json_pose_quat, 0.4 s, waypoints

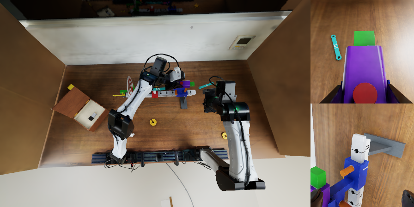R 291 -249 292, 54 0 -84, -84 -10 -53, 69. L 398 -132 267, 2 -87 -48, -100 -1 -3, 38. Camera 40 22 909, 35 0 -94, -3 -100 -1
{"right": {"position": [0.291, -0.249, 0.292], "rotation": [0.187, -0.714, 0.643, -0.207], "gripper": 0.069}, "left": {"position": [0.398, -0.132, 0.267], "rotation": [0.349, 0.608, -0.610, 0.369], "gripper": 0.038}}

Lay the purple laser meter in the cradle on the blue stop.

{"right": {"position": [0.290, -0.249, 0.291], "gripper": 0.070}, "left": {"position": [0.394, -0.130, 0.268], "rotation": [0.349, 0.612, -0.607, 0.369], "gripper": 0.026}}
